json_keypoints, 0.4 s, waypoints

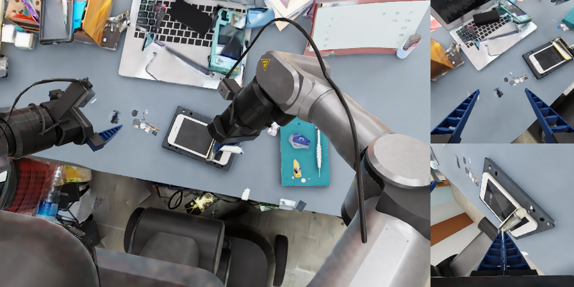R 246 -57 58, -47 49 -73, 27 -71 -65, 2. L 287 213 98, 46 -36 -81, -61 -79 0, 100. Camera 183 -169 863, 9 15 -98, 17 -98 -13
{"right": {"points": [302.7, -116.6, 145.8, 243.1, -49.8, 65.1, 248.9, -65.2, 51.0]}, "left": {"points": [231.1, 256.3, 195.5, 249.6, 166.0, 98.0, 323.4, 260.9, 98.2]}}

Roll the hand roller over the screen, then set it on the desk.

{"right": {"points": [303.8, -109.7, 141.9, 245.1, -43.1, 60.5, 250.6, -57.3, 47.5]}, "left": {"points": [231.3, 256.4, 195.5, 249.6, 165.9, 97.9, 323.9, 261.3, 98.3]}}
